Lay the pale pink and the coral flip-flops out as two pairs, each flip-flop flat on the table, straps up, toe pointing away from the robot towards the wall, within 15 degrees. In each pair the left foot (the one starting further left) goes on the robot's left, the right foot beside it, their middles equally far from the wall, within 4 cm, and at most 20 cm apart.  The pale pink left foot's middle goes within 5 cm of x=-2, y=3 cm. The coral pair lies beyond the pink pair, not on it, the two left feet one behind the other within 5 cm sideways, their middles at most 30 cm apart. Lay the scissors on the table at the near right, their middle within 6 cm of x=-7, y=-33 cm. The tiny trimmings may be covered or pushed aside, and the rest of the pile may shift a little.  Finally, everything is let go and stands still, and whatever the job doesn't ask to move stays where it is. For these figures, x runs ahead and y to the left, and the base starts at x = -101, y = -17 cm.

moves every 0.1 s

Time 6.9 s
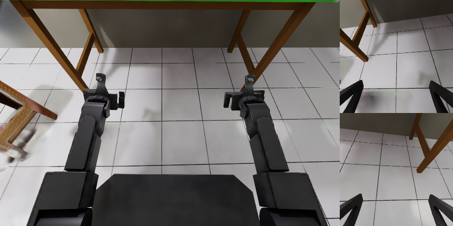C560 R574629348509553584599487498099e578604230 L435630348490554584599515502099e430604230

R500493500e500493500 L500493500e500493500
R502485500e500486500 L500485501e500486500
R502479500e500479500 L500478501e500479500
R502473500e500474500 L500473500e500474500
R502469500e500469500 L500469500e500469500
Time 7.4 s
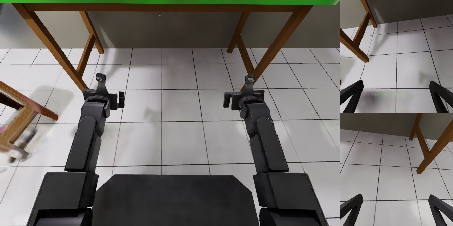C560 R573629348509553584599487498099e578605230 L435630348490554583599515502099e430604230

R502465500e500465500 L500466500e500465500
R501461500e500462500 L500461501e500462500
R501457501e500458500 L499457501e500458500
R502457501e500454500 L499456501e500454500
R503457501e499450499 L499457501e501450499
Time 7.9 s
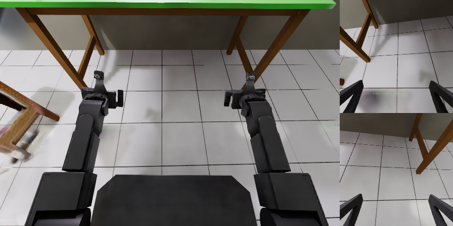C560 R573625348509554584599488498099e579605230 L435627347490555583599514503099e429604230

R504457501e499446499 L501457502e503447500
R503457501e497442499 L500457501e505443499
R503457502e496439499 L501456501e505439499
R502456502e495435499 L500455502e506436499
R502462502e494438499 L500463502e508439499
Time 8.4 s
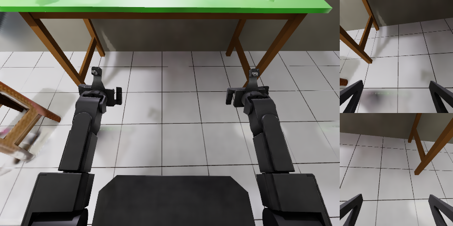C560 R573621347509555583599488498099e580604230 L434622347490555583599515503099e428604231

R502468503e493442499 L500470503e509442499
R503467503e492438499 L500468502e510439499
R503471502e492441499 L500471501e510442499
R503467502e492437499 L500467502e510438499
R503470502e492440499 L500471502e510441499
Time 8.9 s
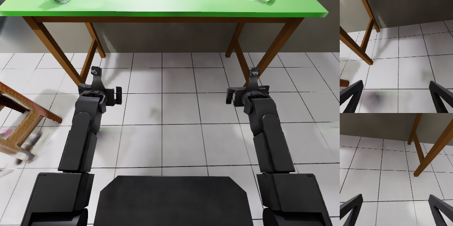C560 R573621347509554584599488498099e580604231 L435622347490555583599515503099e428604231

R503465502e492436499 L500466502e510437499
R503469502e492439499 L500469502e510440499
R503471503e492442498 L500472502e510443499
R503467503e492438499 L500468502e510439499
R503471502e492441498 L500472502e509441499
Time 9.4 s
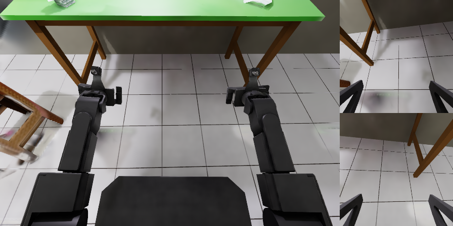C560 R573621347509554584599488498099e580604231 L435622347490555583599515503099e428604231

R503467502e492437498 L500468502e510438499
R504470502e492440498 L500471502e510441499
R503466502e492436498 L500466502e510437499
R503469502e492439498 L500470502e510440499
R503472502e492442498 L500472502e510443499
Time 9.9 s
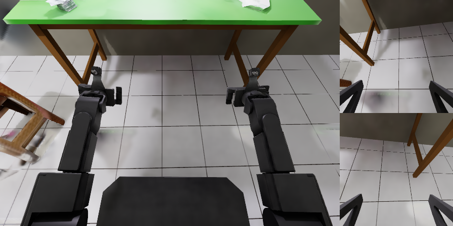C560 R573621347509554584599488498099e580604231 L434622347490555583599515503099e428604231

R503468502e492438498 L500468502e510439499
R504471501e492441498 L500471502e509441499
R503467502e492437498 L500467502e510438499
R504471502e492440498 L500471502e510441499
R503466502e492436498 L500466502e510437498
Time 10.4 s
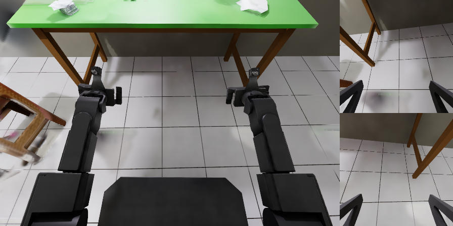C560 R573621347509554584599488498099e580604231 L435622347490555583599515503099e428604231

R504469502e492439498 L500469502e510440499
R503472502e492442498 L500472502e510443499
R503468502e492438499 L500468502e510439499
R503471501e492441498 L500472501e509441499
R503467502e492437498 L500468502e510438499
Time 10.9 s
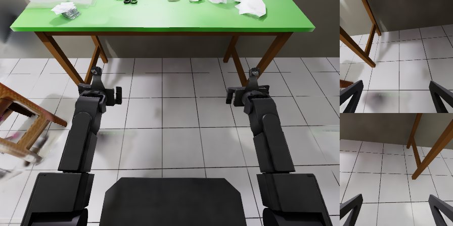C560 R573621347509554584599488498099e580604231 L435622347490555583599515503099e428604231

R503471502e492440498 L500471502e510441499
R503466502e492436498 L500467502e510437499
R503469502e492439498 L500470502e510440499
R503472502e492442498 L500472502e510443499
R503468502e492438498 L500468502e510439499
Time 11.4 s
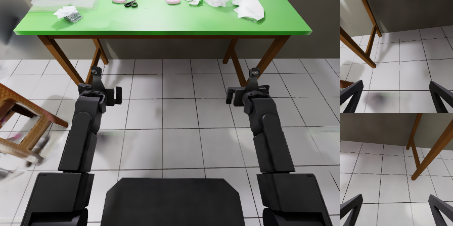C560 R573621348509553584599488498099e580604231 L435622347490555583599515503099e428604231

R503471502e492441498 L500471502e509442499
R503467502e492437498 L500467502e510438499
R503470502e492440498 L500471502e510441499
R503466502e492436498 L500466502e510437499
R503469502e492439498 L500469502e510440499
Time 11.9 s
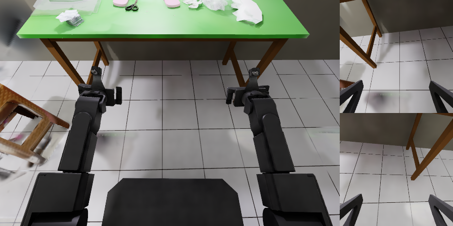C560 R573621347509554584599488498099e580604231 L435622347490555583599515503099e428604231

R503472502e492442498 L500472502e510443499
R503468502e492438498 L500468502e510439499
R503471501e492441498 L500472501e509441499
R503467502e492437498 L500468502e509438499
R504471502e492440498 L500471502e510441499
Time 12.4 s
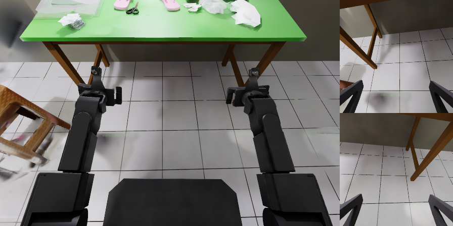C560 R573621347509554584599488498099e580604231 L435622347490555583599515503099e428604231

R503466502e492436498 L501467502e510437499
R503469502e492439498 L500470502e510440499
R503472502e492442498 L500472502e510443499
R503468502e492438498 L500469502e510439499
R503471501e492441498 L500471502e509442499
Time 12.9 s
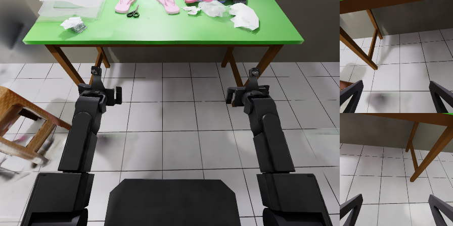C560 R573621348509553584599488498099e580604231 L435622347490554583599515503099e428604231

R503467502e492437498 L500467502e510438499
R503471502e492440498 L500471502e510441499
R503466502e492436498 L500466502e510437499
R503469502e492439498 L500470502e510440499
R503472502e492442498 L500472502e510443499
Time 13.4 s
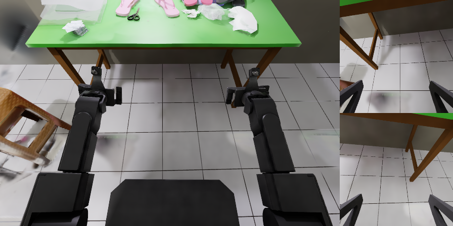C560 R573621347509554584599488498099e580604231 L435622347490555583599515503099e428604231

R503468502e492438498 L500468502e510439499
R503472501e492441498 L500472501e509442499
R503468502e492437498 L500468502e510438499
R504471502e492440498 L500471502e510441499
R503467502e492436498 L500467502e510437498
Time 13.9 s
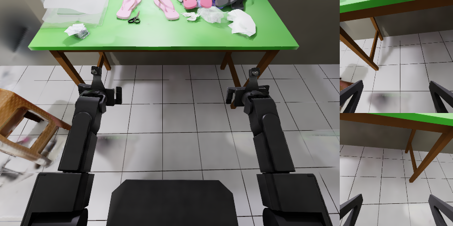C560 R573621347509554584599488498099e580604231 L435622347490555583599515503099e428604231

R504469502e492439498 L500470502e510440499
R503472502e492442498 L500472502e510443499
R504468502e492438498 L500469502e510439498
R503471502e492441498 L500471502e509441499
R504467502e492437498 L500467502e510438499
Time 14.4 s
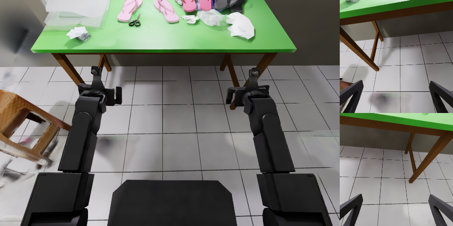C560 R573621347509554584599488498099e580604231 L435622347490555583599515503099e428604231

R504471502e492440498 L500471502e510441499
R504466502e492436498 L500466502e510437499
R504469502e492439498 L500470502e510440499
R504472502e492442498 L500472502e510443499
R504468502e492438498 L500468502e510439499
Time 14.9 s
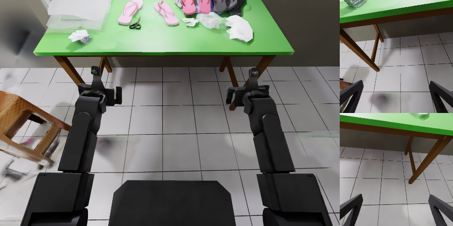C560 R573621348508553584599488498099e580604231 L435622347490554583599515503099e428604231

R503471501e492441498 L500472501e509441499
R503467502e492437498 L500468502e510438499
R504471502e492440498 L500471502e510441499
R503466502e492436498 L500467502e510437499
R504469502e492439498 L500470502e510440499
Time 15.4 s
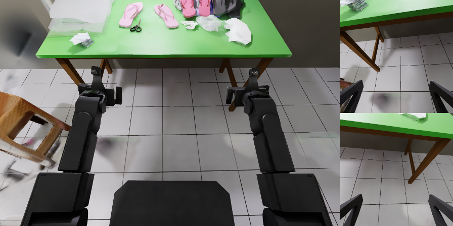C560 R573621347509554584599488498099e580604231 L435622347490555583599515503099e428604231

R503472502e492442498 L500472502e510443499
R504468502e492438498 L500469502e510439498
R503471501e492441498 L500472501e509442499
R504468502e492438498 L500468502e510438499
R504472502e492441498 L500472501e510441499
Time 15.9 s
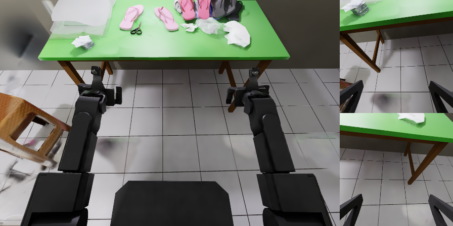C560 R573621348509554584599488498099e580604231 L435622347490555583599515503099e428604231

R504474502e492444498 L500475502e510444499
R503477502e492447498 L500478502e510447499
R503479501e492450499 L499480501e509450499
R503484500e493453498 L500483500e509453499
R503485500e493456498 L501485500e509456499
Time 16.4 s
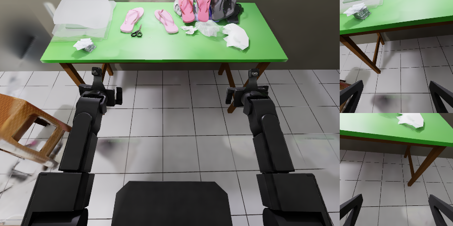C560 R573621348508552585599487498099e580604231 L435623348490554584599515502099e428604231

R502485500e493459499 L501484500e508459499
R501483500e493462498 L500484500e507462499
R500483500e493465498 L499483500e506464499
R498484500e494467499 L499484499e505467499
R498484499e495470499 L499484499e504470499
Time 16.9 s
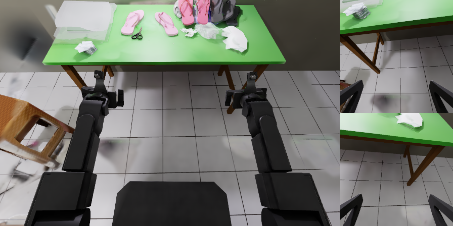C560 R574625348509553585599487498099e579604230 L435627348490554584599514502099e429604231

R499484499e497473499 L500483500e503473499
R499483500e497475499 L500483500e503475500
R500484500e498478500 L500483500e502478500
R501484500e499481500 L500484500e501481500
R501485500e500484499 L500486500e500484500
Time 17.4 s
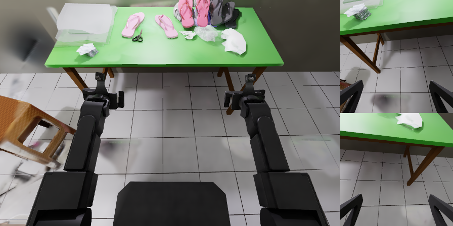C560 R574628348509553584599487498099e579605230 L435629348490554583599514502099e430605230

R500488500e499487500 L500489500e500487500
R500491500e499490500 L500492500e500490500
R500494500 L500494500
R500496501 L501496501
R500497501 L501497501
R500497500 L501498501
R500497500 L500498500
R500498501 L501498501
L500498501
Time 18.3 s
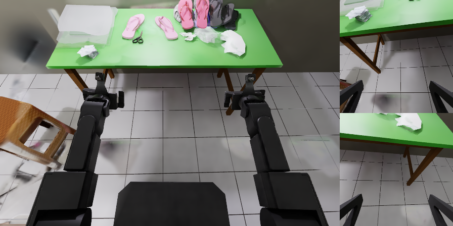C560 R574628348509553584599487498099e578605230 L435629348490554583599514502099e430604231

hold
hold
R491498494499501501486 L513496503499502500500
R482497488497503502486 L526493506497505500500
R463496478494507505493 L550488513493511500500
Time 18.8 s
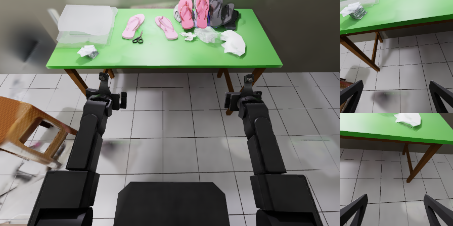C560 R572628345513557581599487493084e574606229 L440630348493560580599515497099e431604233

R450493471491509507500 L566479519491516499500
R437490468489510510500 L573472523490520499500
R438488468488513510500 L571473521488522499500
R440488469488514510500e454500499 L570477521487522499500
R438489469488513511500e460497502 L569482520486521499500
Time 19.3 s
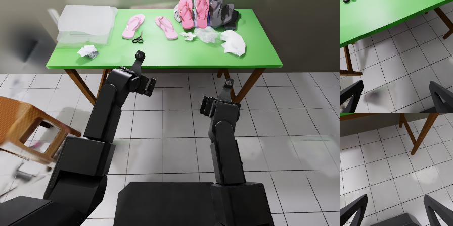C560 R546627328522578559595497468084e549608226 L474620356520576561591509460099e437600254

R447491473491508507500 L565488517487518499500
R451493475493507507500 L559490516489515500500
R462496479494505505500e484497499 L546495511492511500500
R470497484496502504500e500499503 L535497508494507500500
R488498494 L518501502496503500500
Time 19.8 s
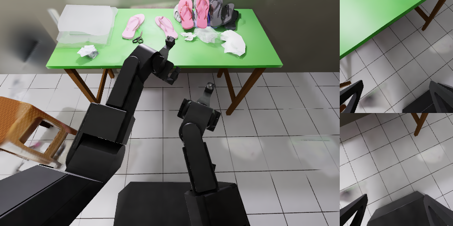C560 R527624318520586547591502458084e537606226 L497615362531583546581502441099e447593272

L508504500
R504501500 L502502500
R504501500
R504501500
R502500500
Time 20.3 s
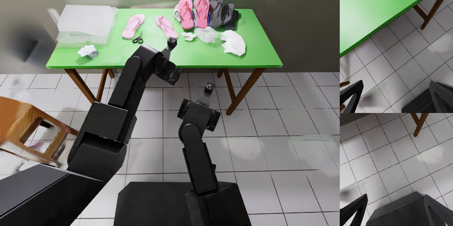C560 R527624318521585548591501458084e538607226 L498615362531584544581501441099e447593272

hold
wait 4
B505501501
B510502502
B514503503
B518504503
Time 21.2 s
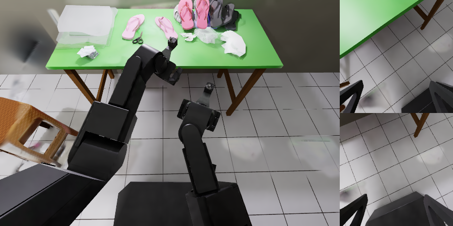C560 R527624318521585548591501459084e538607226 L498616362531584544581501441099e448593273

B519505503
B520505504
B520505504
B520505504
B520506504
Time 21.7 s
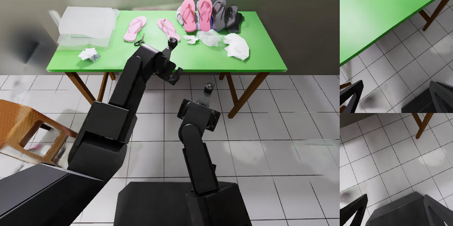C560 R527624318521585548591501459084e538607226 L498615362531584544581501441099e448593273

B520506504
B520506504
B520506504
B519505505
B519505504
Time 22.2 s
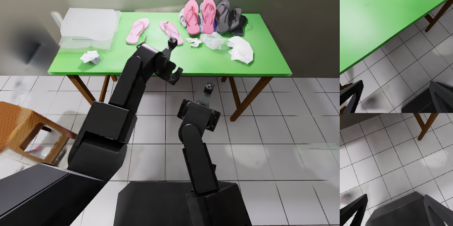C560 R527624318521585548591501459084e538607226 L498615362531584544581501441099e448593273

B519505504
B520506505
B520506505
B520506504
B520506504
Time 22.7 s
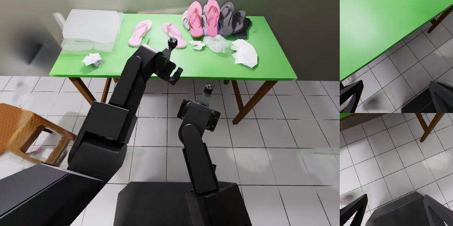C560 R527624318521585548591501459084e538607226 L498615362531584544581501441099e448593273

B520505504
B520505504
B520505504
B519505504
B519506504
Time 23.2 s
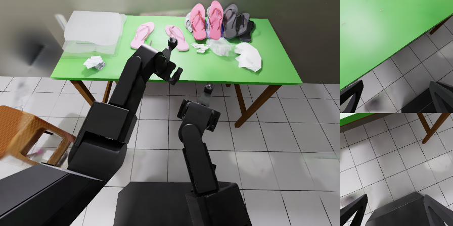C560 R527624318521585548591501459084e538607226 L498615362531584544581501441099e448593273

B519506505
B520506505
B520506504
B520505504
B520505504
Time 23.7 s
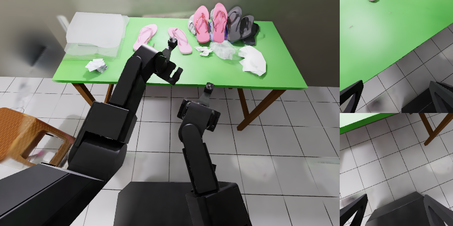C560 R527624318521585548591501459084e538607226 L498615362531584544581501441099e448593273

B520505504
B520505504
B520506505
B520506505
B519506504
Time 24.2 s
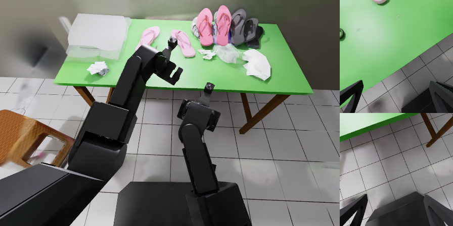C560 R527624318521585548591501459084e538607226 L498615362531584544581501441099e448593273

B519506504
B519505504
B520505504
B520505505
B520505505
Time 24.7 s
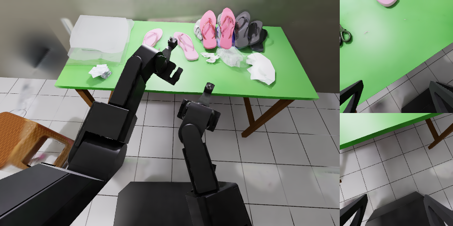C560 R527624318521585548591501459084e538607226 L498615362531584544581501441099e448593273

B520506504
B520506504
B520506504
B520506504
B520505504
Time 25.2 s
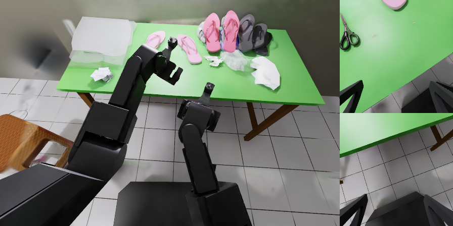C560 R527624318521585548591501459084e538607226 L498615362531584544581501441099e448593273

B520505504
B520505505
B520505504
B519506504
B519506504
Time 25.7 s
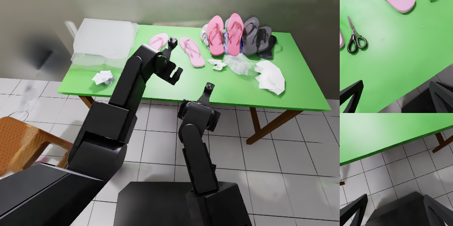C560 R527624318521585548591501459084e538607226 L498615362531584544581501441099e448593273

B519506504
B520506505
B520505505
B520505504
B520505504
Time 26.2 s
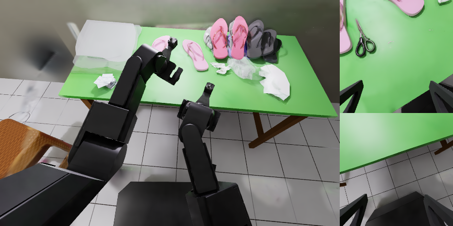C560 R527624318521585548591501459084e538607226 L498615362531584544581501441099e448593273

B520505504
B520506504
B520506504
B520506504
B520506505
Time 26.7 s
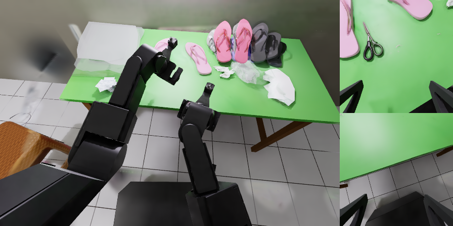C560 R527624318521585548591501459084e538607226 L498615362531584544581501441099e448593273

B520505505
B520505505
B520505504
B520505504
B520506504
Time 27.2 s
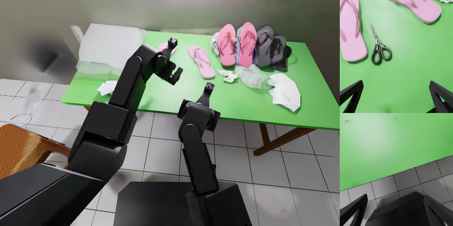C560 R527624318521585548591501459084e538607226 L498615362531584544581501441099e448593273

B519506504
B519506504
B519505504
B520505504
B520505504
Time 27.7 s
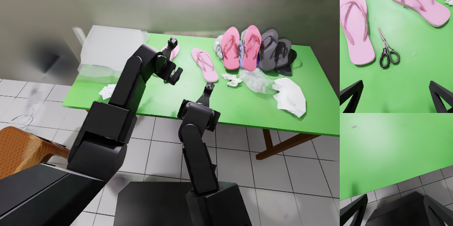C560 R527624318521585548591501459084e538607226 L498615362531584544581501441099e448593273

B520505504
B520506505
B520506505
B520506504
B520506504
